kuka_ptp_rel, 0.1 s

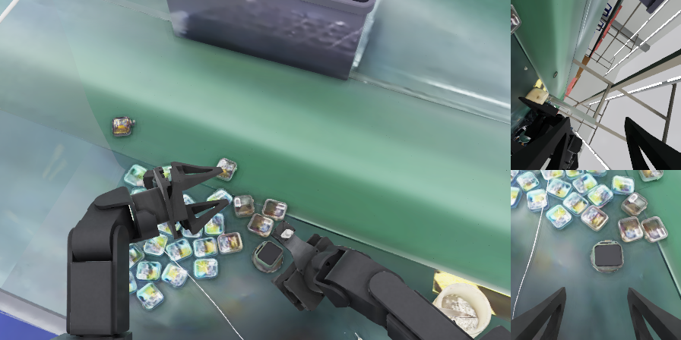R joints -60 13 88 -72 -60 12 39, 469 97 77, 17 58 -79, 96 -27 0, 62. L joints 21 -8 22 91 101 54 -61, 511 241 189, 69 -72 -7, 43 33 84, 56. Camera 108 7 1054, 46 19 -87, 39 -92 0

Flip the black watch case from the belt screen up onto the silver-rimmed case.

R: PTP_REL {A1 0.57, A2 0.10, A3 -0.73, A4 -0.27, A5 0.48, A6 0.13, A7 0.30}
R: GRIP(63.7)
L: GRIP(57.4)
